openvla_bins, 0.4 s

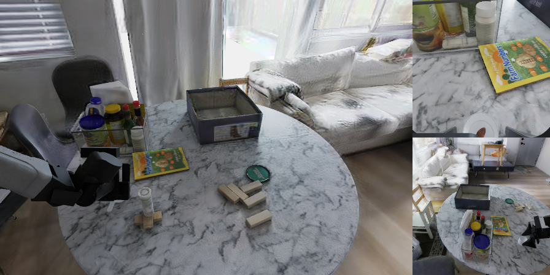R -274 163 710, -1 -4 100, 100 1 1, 69. Camera 583, 1 -82 -58

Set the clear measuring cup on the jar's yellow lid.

127 128 128 130 125 123 242
